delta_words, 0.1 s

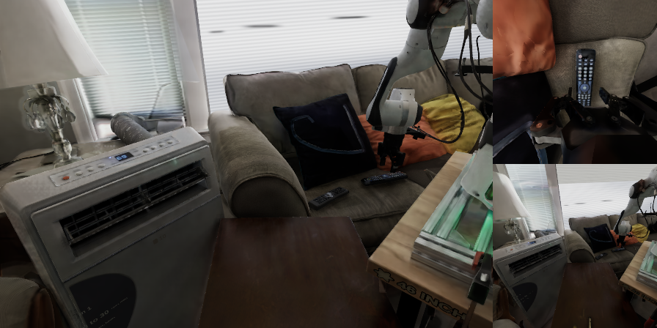R 590 582 1077, -1 100 0, 19 0 -98, 68. Camera 524, -2 44 90, 100 6 0

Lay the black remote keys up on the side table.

R left 2 down 2 tipaway 0 open 1
